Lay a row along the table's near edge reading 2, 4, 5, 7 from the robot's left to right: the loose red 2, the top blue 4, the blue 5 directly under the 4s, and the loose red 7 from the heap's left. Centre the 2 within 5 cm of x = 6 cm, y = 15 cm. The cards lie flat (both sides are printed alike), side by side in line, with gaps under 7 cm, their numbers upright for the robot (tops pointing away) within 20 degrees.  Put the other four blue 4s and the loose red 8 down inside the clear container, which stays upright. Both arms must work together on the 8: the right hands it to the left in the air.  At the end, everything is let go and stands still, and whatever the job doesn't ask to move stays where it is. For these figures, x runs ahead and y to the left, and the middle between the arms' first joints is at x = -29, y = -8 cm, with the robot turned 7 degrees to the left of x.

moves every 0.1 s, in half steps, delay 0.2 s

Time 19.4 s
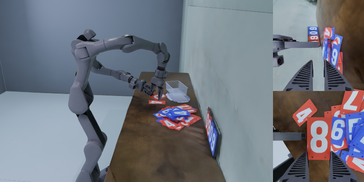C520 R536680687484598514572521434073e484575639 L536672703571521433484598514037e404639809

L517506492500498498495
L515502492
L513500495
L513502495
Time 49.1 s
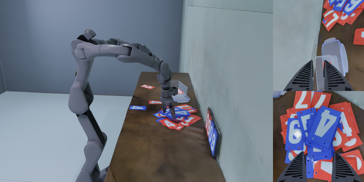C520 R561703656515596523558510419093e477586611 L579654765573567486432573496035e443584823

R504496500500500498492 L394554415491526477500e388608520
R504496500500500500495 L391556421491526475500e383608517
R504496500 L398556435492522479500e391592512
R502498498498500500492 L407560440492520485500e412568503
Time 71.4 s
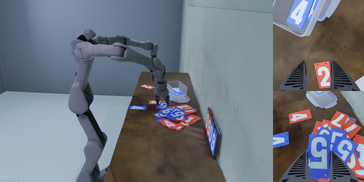C520 R551687672515590541592502461073e468582596 L551688829511599509423514437083e461575817

R487486513502484498500 L463528532496492504500
R485486512502482498500 L463528532497492506500
R477486513502476498500 L457536535495490507500
R475484515502476498500 L448542544495488507500
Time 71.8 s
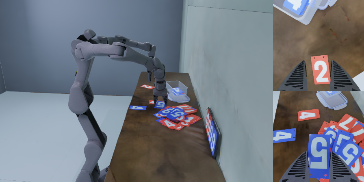C520 R545686674508590542597503476073e468581596 L543694837506600506429509431083e458577818

R485486512500484500500 L463528532496492504500
R483488512500480500500e502506504 L465528530496492504500
R475490513502470498500e502510504 L457536535495490507500
R479492514504478500500 L465528530496492504500
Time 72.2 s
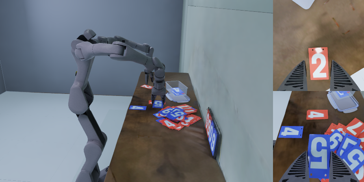C520 R539685675502590543600502491073e468580596 L534701844502600503434504425083e456578819

R479494512502474500500 L483512512
R471498513500464500500 L494504503
R466502518500462500500
R465504516500462500500
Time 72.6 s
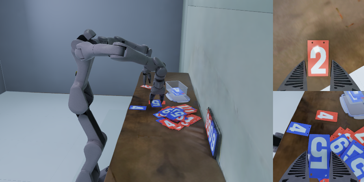C520 R534684677493590542599502511073e469581597 L529705848500600501437501422083e456579819

R465506516502460500500 Le508494497
R465506516502460500500 Le510492495
R464508518500460500500 L520486498
R464508520502460500500 L506498499
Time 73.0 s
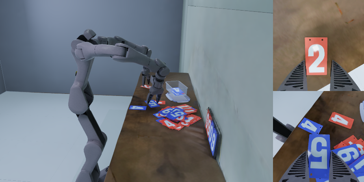C520 R527685678484591539594502535073e471583600 L526707849498600501437499422083e456579819

R462510520502460500500 L496504502
R462514520502460500500 L494504501
R462516520502460500500
R462518520502460500500
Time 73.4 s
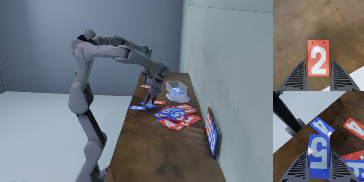C520 R518689679472591531578502562073e475587606 L529705848500600501437501422083e457578819

R460520520502460500500e519506542
R460522520502460500500e519502544
R464520522502460500500
R464524520502460500500
